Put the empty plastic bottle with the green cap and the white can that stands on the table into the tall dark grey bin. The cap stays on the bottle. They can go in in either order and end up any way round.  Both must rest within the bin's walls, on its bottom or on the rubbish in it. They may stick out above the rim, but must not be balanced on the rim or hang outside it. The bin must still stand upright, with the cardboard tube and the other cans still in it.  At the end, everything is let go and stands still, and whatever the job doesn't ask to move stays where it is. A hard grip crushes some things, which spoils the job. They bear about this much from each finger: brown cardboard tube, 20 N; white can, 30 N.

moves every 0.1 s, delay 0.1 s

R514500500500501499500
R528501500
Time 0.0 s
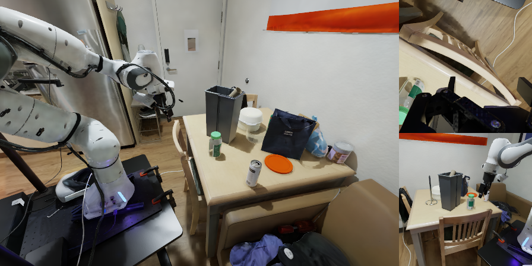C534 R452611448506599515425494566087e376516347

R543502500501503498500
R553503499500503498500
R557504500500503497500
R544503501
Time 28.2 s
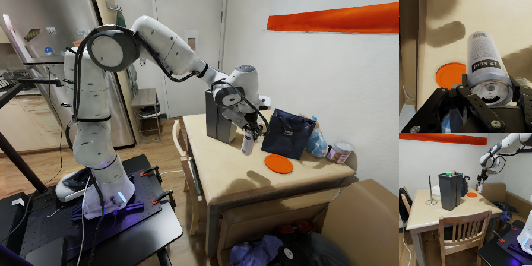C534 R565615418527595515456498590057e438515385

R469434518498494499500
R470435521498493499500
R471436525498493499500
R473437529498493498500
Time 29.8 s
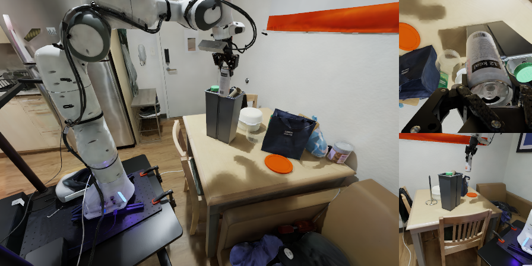C534 R536553464520595523430497572057e422510385

R516493547498498498500
R515495539498499498500
R517497539498499498500
R519499537498499498500
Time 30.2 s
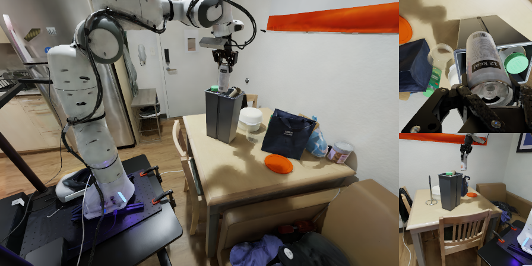C534 R536551475519595524428497569057e427512391

R519500536498500497500
R519501534498500497500
R518502529498500497500
R517502525498501497500
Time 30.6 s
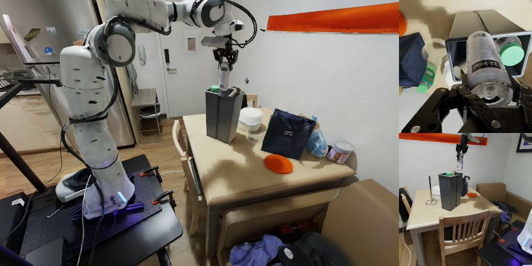C534 R538552483518595524427497568057e432515396

R516501521498501497500
R515501518498501497500
R514501517498501497500
R514502516498501497500
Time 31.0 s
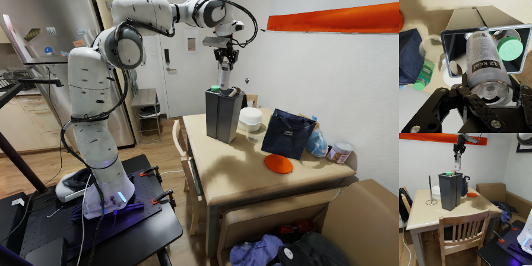C534 R539552487518595524426497567057e435518399

R513502516499501497500
R513503515499501497500
R512502512499501498500
R511502510499502498500
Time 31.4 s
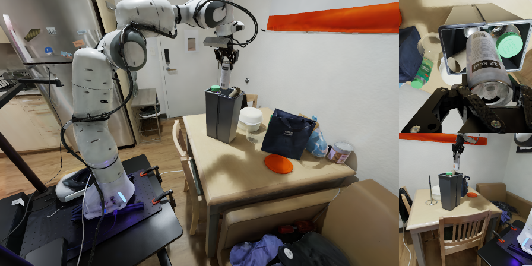C534 R540552490518595524426498567057e437519401

R510501508499502498500
R509501507499502497500
R509501507499501497500
R509501507499501497500
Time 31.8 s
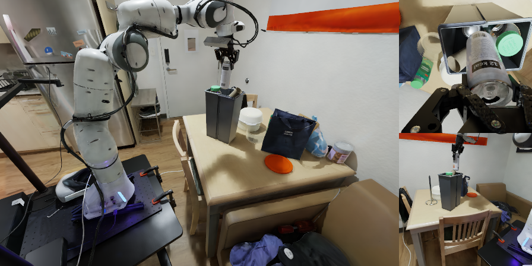C534 R541552490518595524426498567057e438520402

R508502506
R507502505
R505501503
R503499502
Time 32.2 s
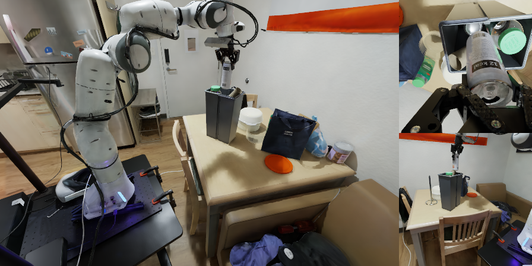C534 R542553492520595522426499568057e439521403

R502498500
hold
hold
hold
